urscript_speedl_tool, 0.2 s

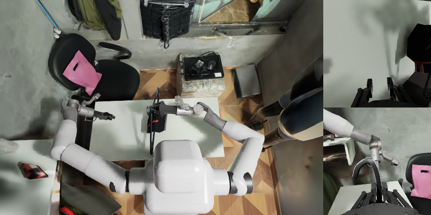R -72 1001 360, -99 -11 4, 4 4 100, 11. L -342 1190 363, 69 73 -2, 73 -69 4, 30. Camera 1277, -2 94 34, 100 2 0

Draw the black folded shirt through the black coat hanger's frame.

speedl(in_tool([-0.092, -0.002, -0.052, 0.00, -0.55, 0.05]), a=5) # right
rq_move(255) # right
speedl(in_tool([0.000, 0.000, 0.000, 0.00, 0.00, 0.00]), a=5) # left
rq_move(148) # left
